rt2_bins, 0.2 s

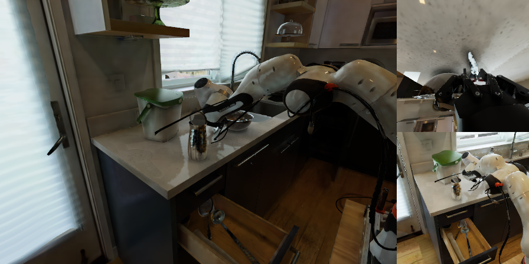R 813 -223 24, 15 -59 -79, 98 19 4, 43. Camera 167 664 419, 62 -69 -37, -74 -67 1

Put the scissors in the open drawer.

0 128 126 124 128 129 127 127
